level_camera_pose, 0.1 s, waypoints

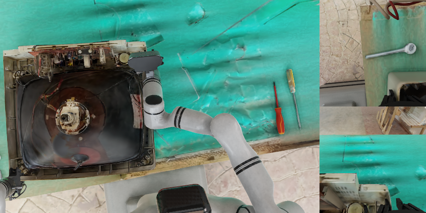R 68 1334 289, 0 76 65, 99 -8 9, 18. L -357 1354 -133, 2 100 7, -8 -7 99, 18. Camera 1449, 8 99 8, 100 -8 0
R517834322500576565599492509018 L411838217502600507492493599018

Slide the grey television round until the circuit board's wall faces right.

R523833324506575566599487506017 L411837225502599515492486599017
